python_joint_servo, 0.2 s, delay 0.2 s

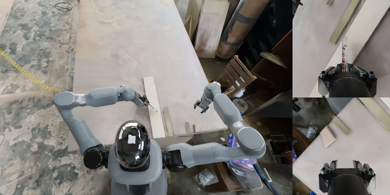R joints -71 -29 31 103 11 39 -67, 369 -446 909, 0 -1 -100, 61 80 0, 50. L joints 135 55 -105 -111 -23 19 46, 429 -67 890, 17 -48 -86, -62 63 -47, 18. Camera -92 -43 1996, 46 -1 -89, 1 -100 1
right.servo_j([-1.233, -0.503, 0.536, 1.792, 0.187, 0.682, -1.176])
right.gripper.move(0.050)
left.servo_j([2.352, 0.959, -1.837, -1.931, -0.409, 0.332, 0.794])
left.gripper.move(0.018)

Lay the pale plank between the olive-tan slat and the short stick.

right.gripper.move(0.051)
left.servo_j([2.401, 1.015, -1.853, -1.987, -0.341, 0.282, 0.676])
left.gripper.move(0.000)
